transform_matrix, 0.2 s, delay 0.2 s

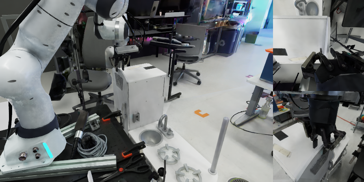R 461 422 428, -1 10 -99, -100 -8 1, 42. Camera 106 -598 836, 37 80 -47, 91 -42 0
matrix: 0.083 -0.996 -0.014 0.461 -0.991 -0.084 0.102 0.422 -0.103 0.005 -0.995 0.428; gripper: 0.042

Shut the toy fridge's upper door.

matrix: 0.080 -0.997 -0.012 0.460 -0.993 -0.081 0.087 0.418 -0.088 0.005 -0.996 0.487
